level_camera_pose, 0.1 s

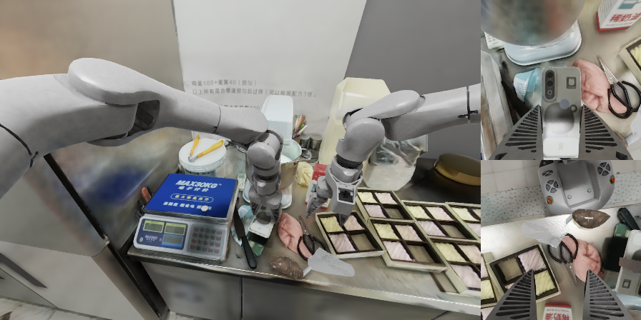R 270 525 400, 2 100 6, -96 0 29, 93. L 90 579 455, 8 98 16, 90 0 -44, 74. Base. Camera 685, 0 59 81, 100 0 0
R568631350502600506404500529093 L523645364508598516590500456074 B500500500

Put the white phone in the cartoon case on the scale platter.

R567630351502600507404500529093 L521632364508598516590500456065
